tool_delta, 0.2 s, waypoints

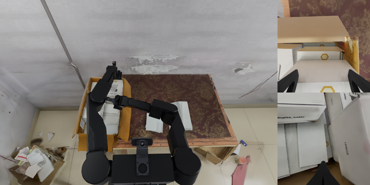R -158 1072 603, -46 81 37, 20 -31 93, 0. L -171 1024 811, 1 96 29, 100 0 -2, 75. Camera 1309, 2 83 55, 100 -2 0

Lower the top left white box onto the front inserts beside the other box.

R510501506499501500500 L485498512500494501501
